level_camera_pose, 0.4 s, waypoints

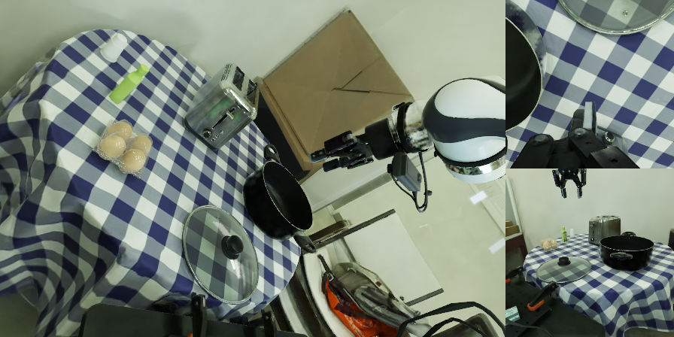R 425 198 528, -12 98 15, -91 -5 -41, 67. Camera 508, 48 45 75, 68 -73 0
R606550382488598515409495459067

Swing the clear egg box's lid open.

R578568390494600497403494476007
